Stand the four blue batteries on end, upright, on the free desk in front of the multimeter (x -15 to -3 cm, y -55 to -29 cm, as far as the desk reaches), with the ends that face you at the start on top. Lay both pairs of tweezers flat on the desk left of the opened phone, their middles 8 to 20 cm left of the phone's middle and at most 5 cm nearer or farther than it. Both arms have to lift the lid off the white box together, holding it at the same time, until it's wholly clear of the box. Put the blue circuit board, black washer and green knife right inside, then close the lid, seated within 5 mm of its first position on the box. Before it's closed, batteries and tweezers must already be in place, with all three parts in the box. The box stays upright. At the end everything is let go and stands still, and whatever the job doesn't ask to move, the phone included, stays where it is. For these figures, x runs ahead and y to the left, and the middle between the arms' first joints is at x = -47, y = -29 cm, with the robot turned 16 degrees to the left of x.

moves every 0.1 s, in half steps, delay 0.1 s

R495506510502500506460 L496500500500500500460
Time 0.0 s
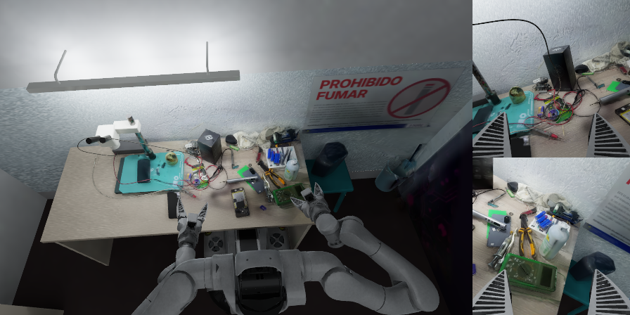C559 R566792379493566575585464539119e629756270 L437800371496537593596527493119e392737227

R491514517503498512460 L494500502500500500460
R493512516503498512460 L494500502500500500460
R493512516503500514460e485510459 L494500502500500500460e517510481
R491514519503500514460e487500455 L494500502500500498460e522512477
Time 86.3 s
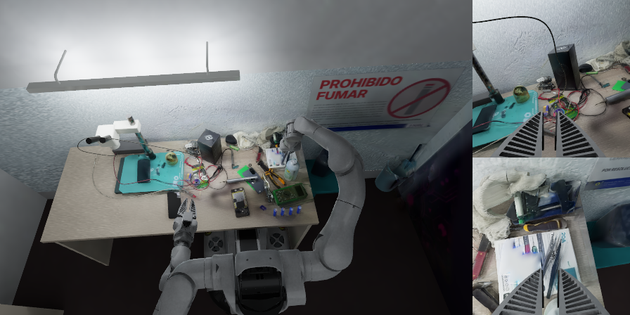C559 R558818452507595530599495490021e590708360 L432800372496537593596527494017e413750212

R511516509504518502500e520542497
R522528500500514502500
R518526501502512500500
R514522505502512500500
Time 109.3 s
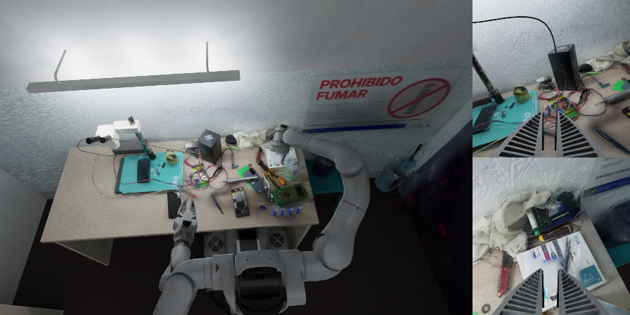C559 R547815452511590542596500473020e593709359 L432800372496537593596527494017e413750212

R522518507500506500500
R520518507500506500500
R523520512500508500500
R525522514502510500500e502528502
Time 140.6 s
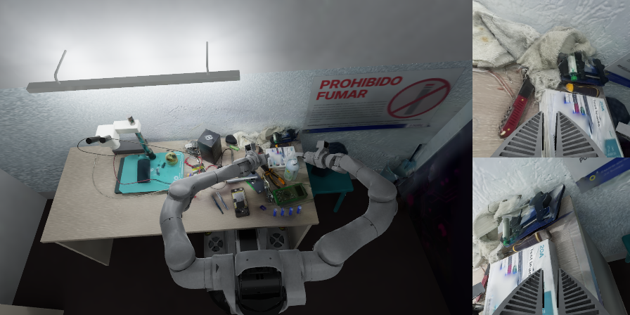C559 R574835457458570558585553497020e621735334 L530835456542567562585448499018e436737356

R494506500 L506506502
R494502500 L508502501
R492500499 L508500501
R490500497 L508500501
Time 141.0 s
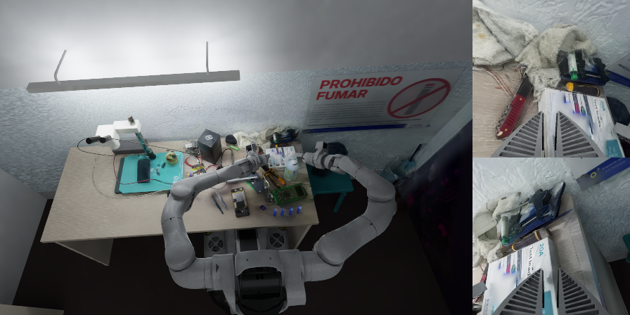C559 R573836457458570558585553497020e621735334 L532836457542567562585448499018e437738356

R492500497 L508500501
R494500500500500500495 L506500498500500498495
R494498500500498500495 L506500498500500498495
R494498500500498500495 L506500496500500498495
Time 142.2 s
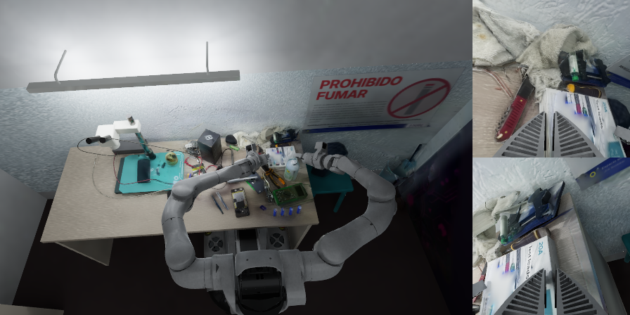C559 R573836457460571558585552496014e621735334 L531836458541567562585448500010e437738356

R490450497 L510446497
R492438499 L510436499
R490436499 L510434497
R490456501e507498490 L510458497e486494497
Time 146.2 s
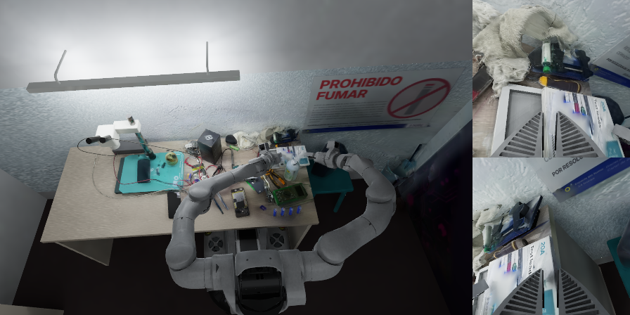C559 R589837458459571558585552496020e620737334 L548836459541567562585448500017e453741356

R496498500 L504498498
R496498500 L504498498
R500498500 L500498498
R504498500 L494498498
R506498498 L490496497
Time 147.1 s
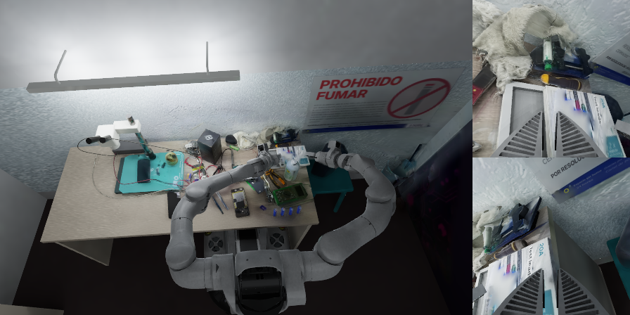C559 R590836458459570558585553496019e620737334 L547836457542567561585448499018e450741356

R510470501 L494466506
R506478500 L496474506
R504490500 L496488506
L498496506
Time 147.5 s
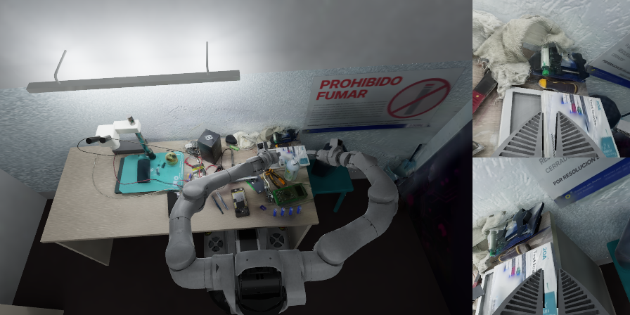C559 R591832458458570558585553497019e621736334 L546832457542567561585448498018e448740357

L498496504
L498494504
L500494504
L498496504
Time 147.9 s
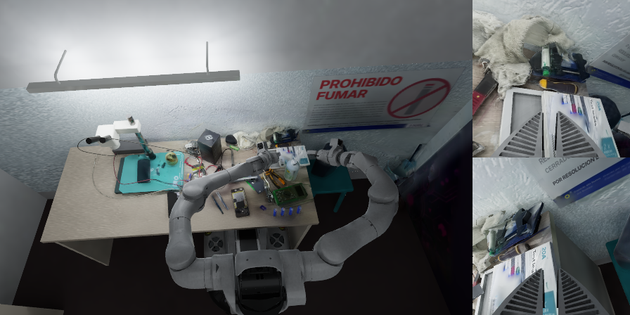C559 R591832458459570558585553496019e621736334 L546832457542567562585448499018e448739357

hold
hold
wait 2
R490492499500500500508 L492496495
R480486497500500500508 L482492493
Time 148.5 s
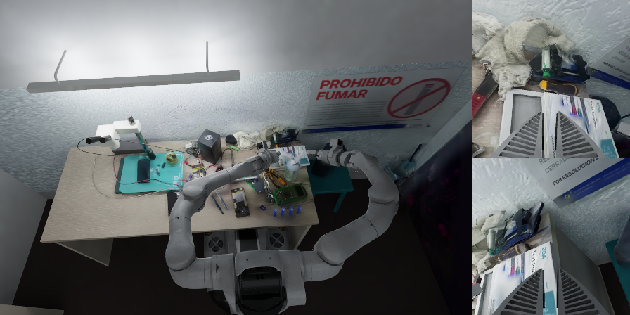C559 R591832458459571558585552496020e621735334 L545831458542567562585448499018e447739357

R476480498502500500506 L476490492
R484484501 L482494497
R486482505 L482494495
R482480503 L480492493
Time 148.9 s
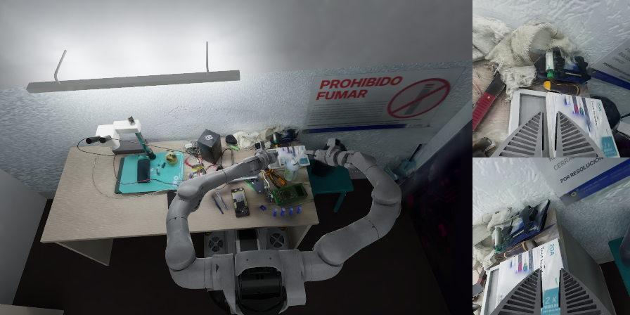C559 R587830457459571557586552497025e623734332 L542830456542567562585448499018e442739357

R476474502502502498500 L476490492
R476474502 L476490492
R474472504 L474490492
R476476504 L474488492
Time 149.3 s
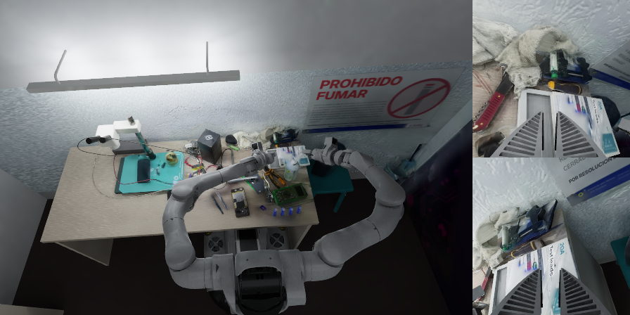C559 R583826456460572558586550497025e624732330 L538828454542567562585448499018e437738356

R484482505 L482492495
R484482503504502500500 L482494495
R480480503 L478494493
R476476502 L474492492
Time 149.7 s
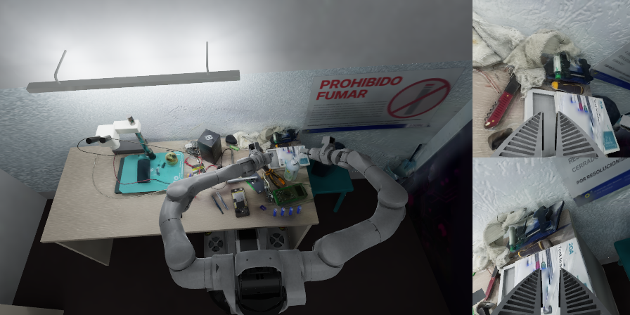C559 R579823456461571558587550497025e625731329 L534827452542567562585447499018e432738355

R476476502502502500500 L474490492e469506490
R476476502 L476490492e469508490
R476474502 L477502484
R484480503502502500500 L483504487
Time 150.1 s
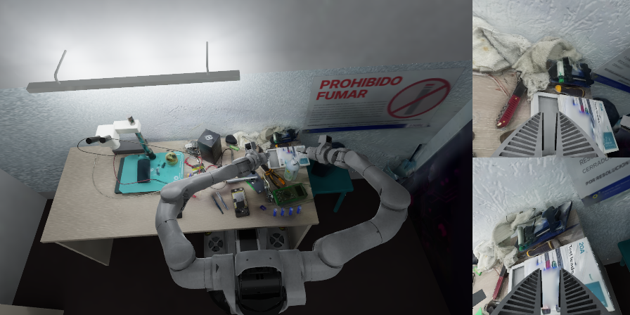C559 R574819455462571559587549497025e625730328 L529824451542566562585447500018e426738354

R484482503 L483502489502504502500
R478480502 L479500487502504504500
R476478502502502500500 L477500484502504504500
R476478500 L475502486
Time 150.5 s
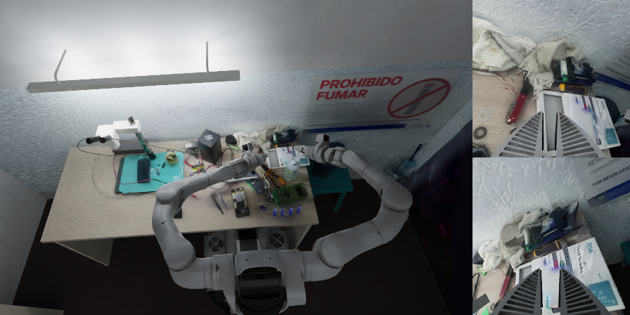C559 R570817454462571559587549497025e626729328 L526823449542566562585448498018e422737352

R476476500504502500500 L475502486502504502500
R476476502 L475502484504504504500
R482482503 L483504487
R482482503500502500500 L483504489
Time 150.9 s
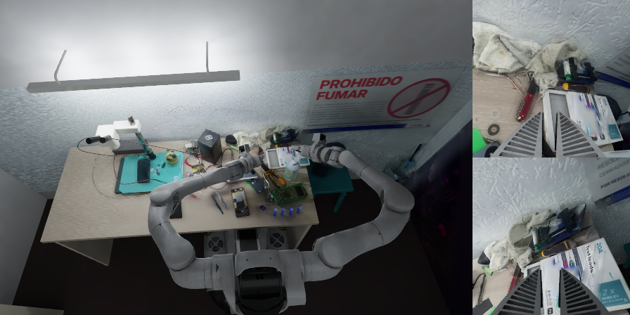C559 R566813454463571560588548497025e626729327 L522822447542566562586449496018e417737350

R480482501 L479502489502504502500
R474478500502500500500 L475502486504504504500
R472478500502500498500 L475504484504504504500
R474478502 L475504484504504504500
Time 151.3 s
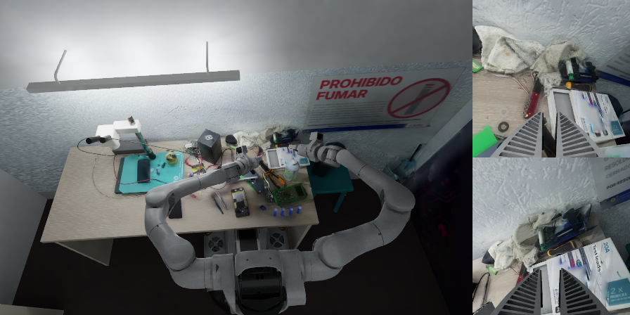C559 R562810453465571560589546497025e626728327 L518822444542565563587450494018e413736348

R472478502502502500500 L475504486504504504500
R480484501 L483506489
R476488500502502500500 L483506487502504504500e481508487
R474492500502502498500e495484508 L479506485502506504500
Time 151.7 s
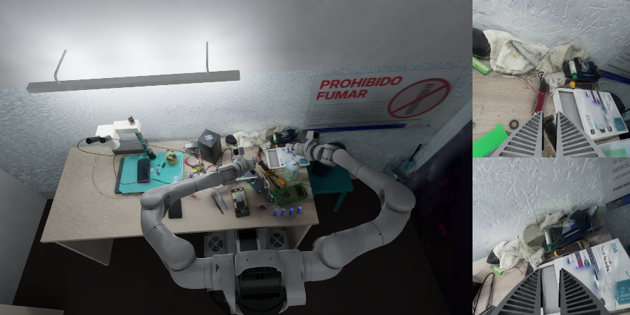C559 R558807453466571561589546497025e626726328 L514821443542564564587452491018e409736346

R468492498502502496500e495484512 L475510480502506504500
R468486502 L475508482502506504500
R466490500502502496500 L477510480502504504500
R466494498 L475508482504504504500
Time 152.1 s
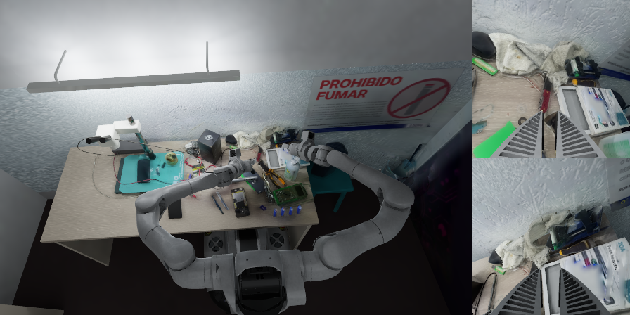C559 R552806452469572563590542496025e625725330 L509822440543564564588454488018e405736343

R474496498 L485506487
R478504498500502496500 L483508487502504504500
R476512498500504494500 L481508483502504504500
R468514496500504494500 L477508482502504504500
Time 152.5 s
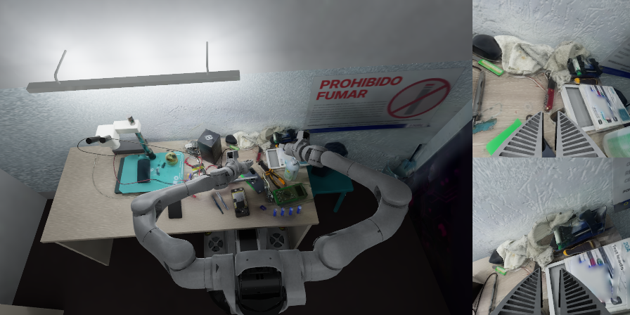C559 R548806452472572564592540496025e623724332 L506822439543564564588455486018e402735340

R468516494500504494500 L477506482504506504500
R468516494500502494500 L475508482504506504500
R468518494500502494500 L475508482502504504500
R478514496 L483508485
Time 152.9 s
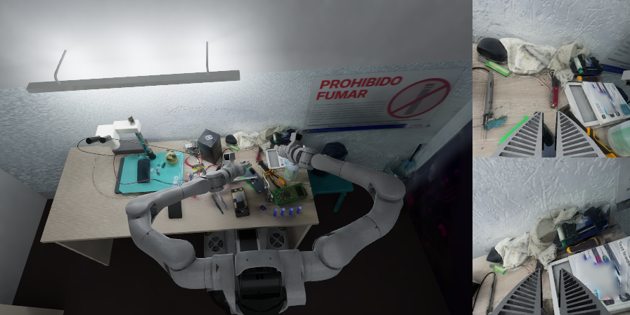C559 R543808451477573565593535494025e621724336 L501821436543563565589457483018e398734337

R476514496500502496500 L485508485502504504500
R476516496500502494500 L481508483504506506500
R470518494500502494500 L477508480502506506500
R472520494500502494500 L477506482502504504500e480504477
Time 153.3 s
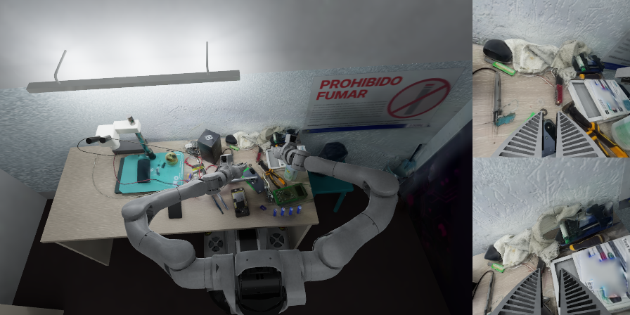C559 R538811451481573565595531493025e617724341 L497822433543563565589460480018e395734334

R470520496501502492500 L477506484504504504500e480506475
R470520496501502492500 L475514478502506504500
R476514496 L483512481
R478514495500502496500 L481508485502504504500
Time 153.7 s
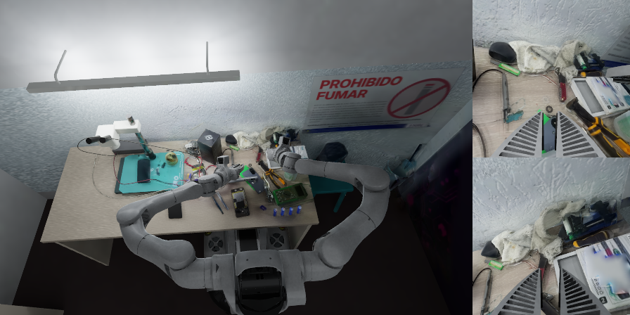C559 R533814450485574566596527492025e612725346 L493821432543562566590462477018e392733330

R476516496500504494500 L481508483502504504500
R470518494501502492500 L477510480502504504500
R470520496501502492500 L477510478502504504500
R472518498500504494500 L475512478502504504500
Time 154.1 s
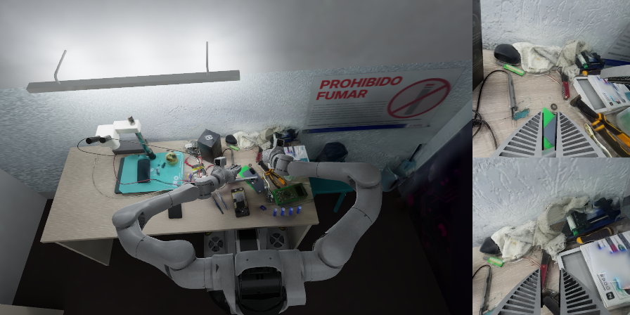C559 R529816449489574566597522491025e608725350 L490821430543561566590464475018e390732327

R472518496500504494500 L475510480502506504500
R480516497 L483510483502504504500
R480516497500502494500e466484524 L481510485502504504500
R480518497503502492500e456480529 L479510483502504504500
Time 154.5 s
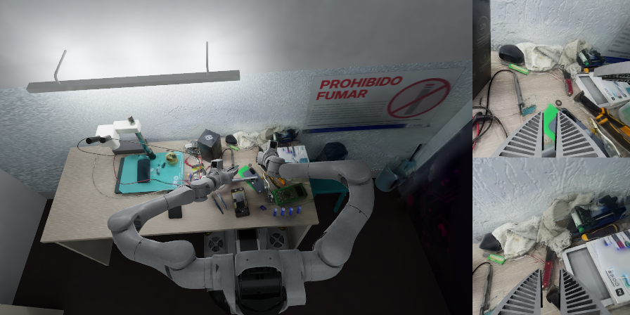C559 R525819448494574567598518489025e602726354 L486821427544561566590466472018e387731323

R472510500503502492500 L475510480502504504500
R472512500500504494500 L477510478502504504500
R474518496500504494500 L475510478502504506500
R474522494500504494500e444486524 L475510478502506506500
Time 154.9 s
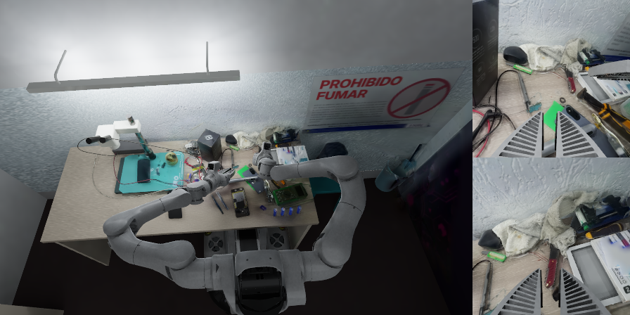C559 R520821448499574568598513488025e594724359 L481821425544560567590469469018e385730319

R480516495e450474521 L483510483
R476504504502500494500 L483510485
R474506504503502492500 L481510483502504504500
R476518496501504492500 L477510480502504504500
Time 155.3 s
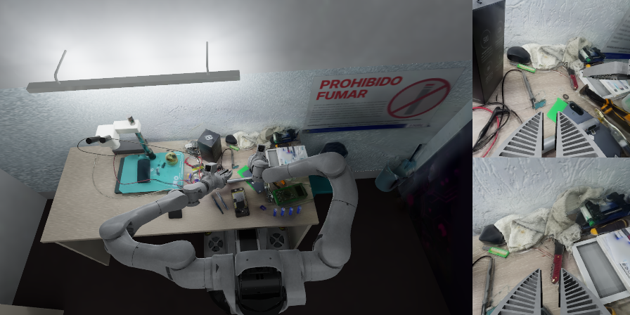C559 R516823448503573568599509487025e585722363 L478821423544560567590471467018e383729316

R472522492500504494500e439490516 L477512478502504504500
R476520494500504494500e437482514 L477510480502504504500
R472506502504500494500 L479510481500504504500
R476506502502500496500 L481510483
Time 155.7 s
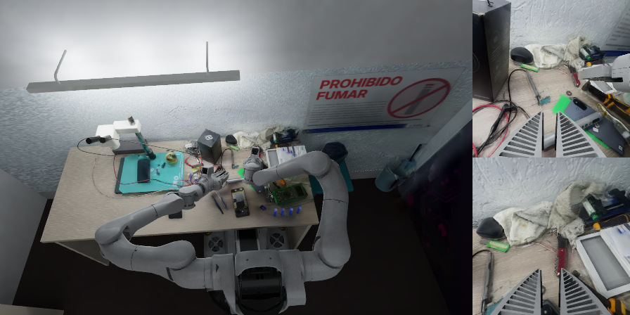C559 R511827446508573568599504485025e574721366 L474821420544559567590473464018e381727312

R492512497 L489510487500504504500
R498516498e468486504 L491510487
R498520498500502498500e466486504 L489510485502504502500
R493508510 L487510485
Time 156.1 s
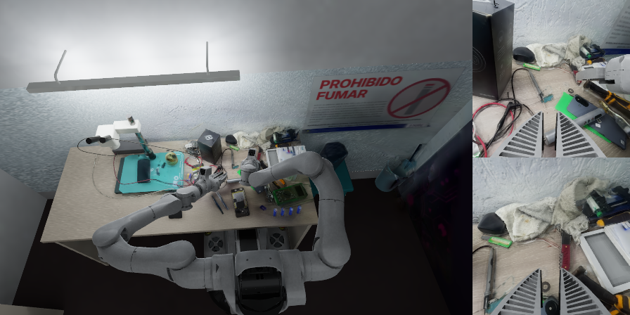C559 R509830446510573568599502484025e569721366 L471822419545559567589475462018e380726309

R494512506 L487508489
R500518500 L491506489500502502500
R500516500 L491506489
R502516502 L493506489500502504500
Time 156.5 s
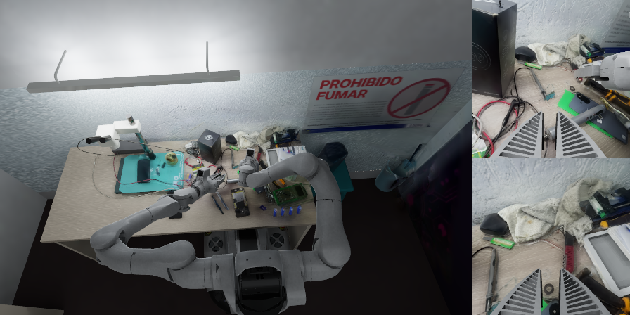C559 R508831447510572569599502484025e566721366 L469822418545559567589476462018e380726307

R502516502500502498500e484502501 L493508489
R502514500e482502501 L493508489
R496508502 L493508489500502502500
R500506504 L495508490
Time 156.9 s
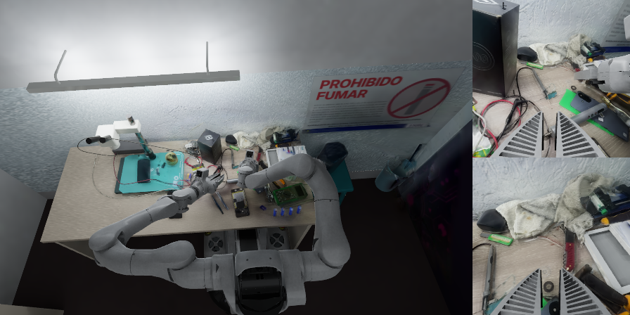C559 R507833447511572569599500484025e564722366 L467821417545559568589477461018e379725306

R502510502 L495510490
R502512500 L497508492500502502500
R502512500 L497508492
R502512500 L497508492
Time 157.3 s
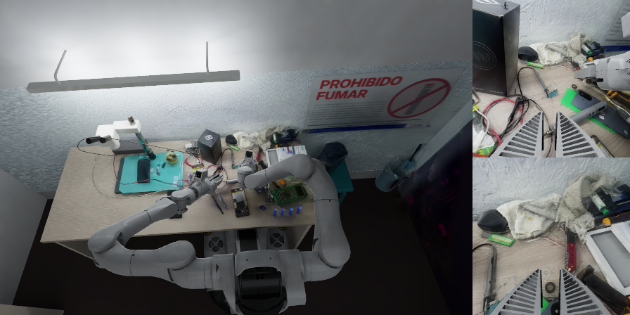C559 R507834447511572569599501484025e563723366 L466822416545559568589478461018e379725305

R502512500 L497508492500502502500
R502510502 L497506492
R502510502 L497506490
R502510500 L497508490500502502500
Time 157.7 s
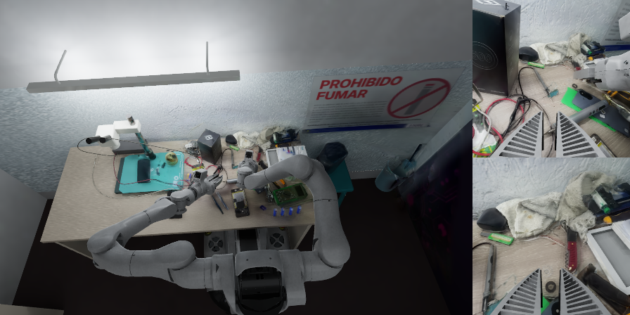C559 R507835447511572569599501484025e563724366 L465821416545559568589478460018e379725304

R502512500 L497508492
R502510502 L497508492
R502508500 L497506492
R502506500 L498506494
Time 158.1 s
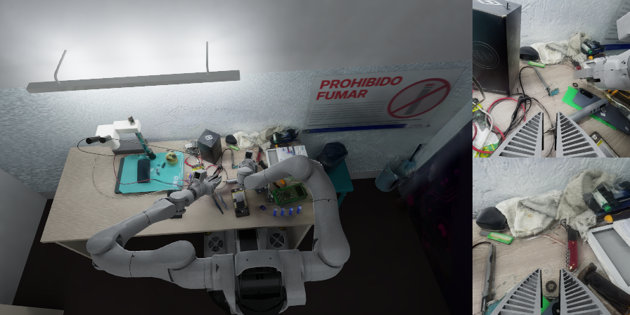C559 R507836447511572569599501484025e562724366 L465822415545559568589479460018e379724303

R504506500 L500506494
R504506500 L502506496
R502506500 L502506496
L500506496
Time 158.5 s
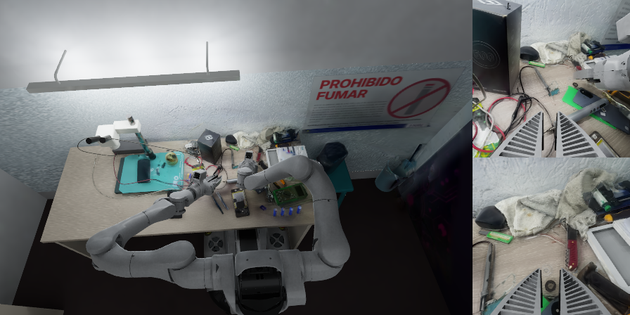C559 R507836447511572569599501484025e562725366 L465822415545559568589479460018e379724303

L500506496
L500506496
L500504498
hold
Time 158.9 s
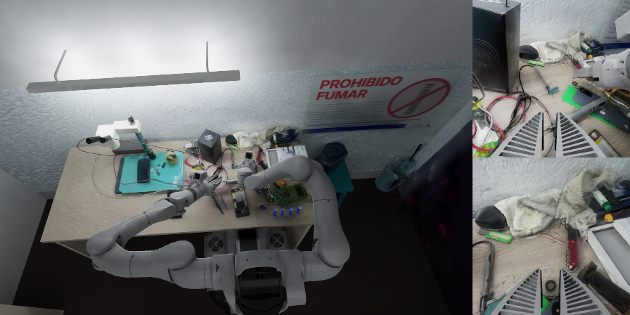C559 R507837447511572569599501484025e562725366 L465822414545559567589479459018e379724303

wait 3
R500502500
R500504500
R500506498
R500506498
R498506500
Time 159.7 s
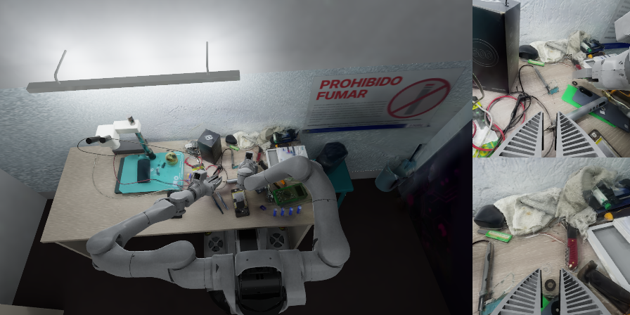C559 R507838447511572569599501483025e562725366 L465822414545559567589479459018e379724303

R498504500
R498504498
R498506498
R498504500
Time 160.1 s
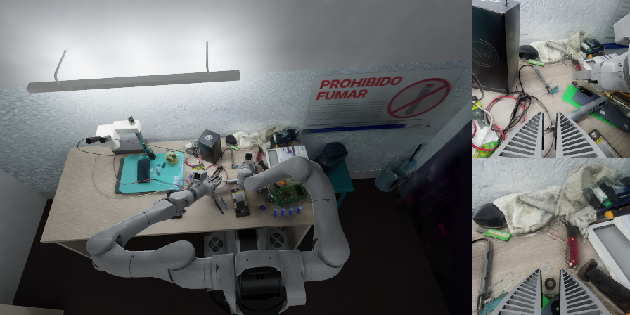C559 R507838447511572569599501483025e562726366 L465822414545559567589479459018e379724303

R498504502
R498504502
R498506500
R500506500
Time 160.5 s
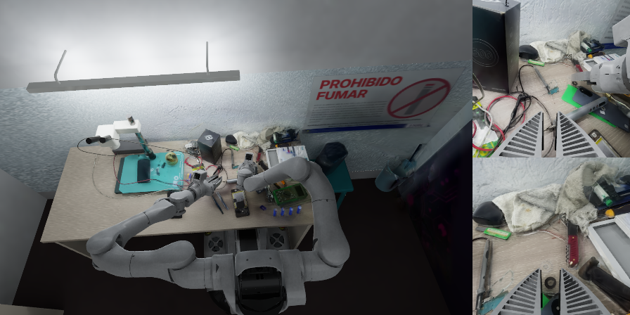C559 R507839447511572569599501483025e561727366 L465822414545559567589479459018e379724303

R500504500
R498504502
R498504502
R498504502
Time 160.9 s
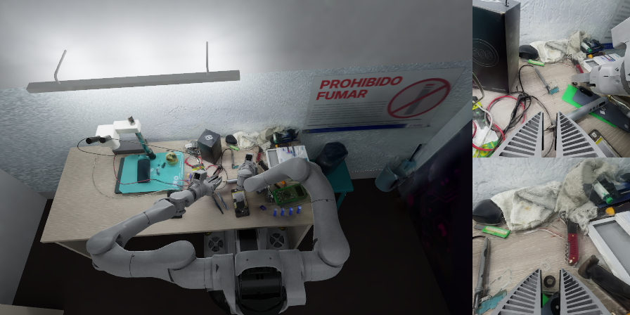C559 R507841446511572568599501483025e561728366 L465822414545559567589479459018e379724303

R498502502
R496502502
R496502502
hold
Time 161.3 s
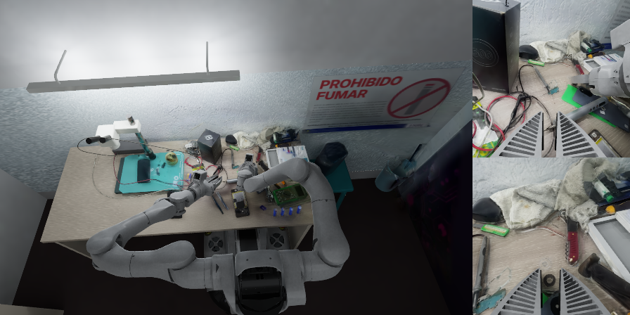C559 R507842446511572568599501483025e561728366 L465822414545559567589479459018e379724303

R498500502
R498500502
R498502502
hold
